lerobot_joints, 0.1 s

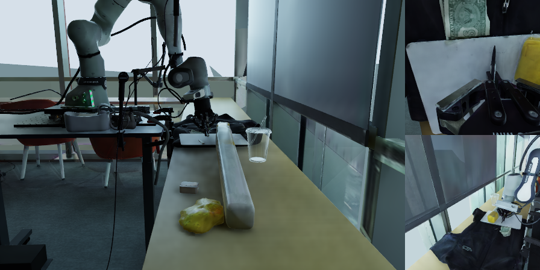R joints -12 42 1 -129 -14 180 88, 529 -78 44, 15 -1 -99, 99 8 15, 9. Camera 512 -1566 365, 0 98 -22, 100 0 0
{"j1.pos": -12.0, "j2.pos": 42.2, "j3.pos": 1.0, "j4.pos": -129.2, "j5.pos": -14.5, "j6.pos": 180.1, "j7.pos": 88.4, "grip.pos": 10}

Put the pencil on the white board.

{"j1.pos": -13.5, "j2.pos": 43.8, "j3.pos": 2.3, "j4.pos": -127.5, "j5.pos": -14.4, "j6.pos": 180.0, "j7.pos": 87.9, "grip.pos": 0}
